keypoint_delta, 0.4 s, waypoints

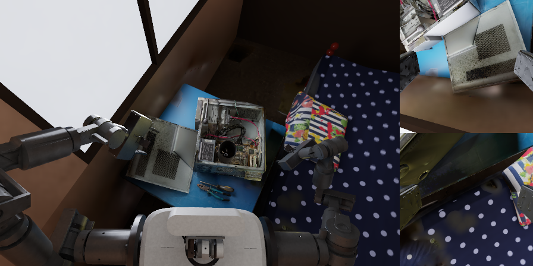R 448 1117 397, -3 96 28, 79 -15 60, 94. L -185 887 375, 31 92 23, -50 37 -79, 94. Camera 1339, 2 91 42, 100 -2 0

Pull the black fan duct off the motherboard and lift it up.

R396503586500493445455517491 L500500500
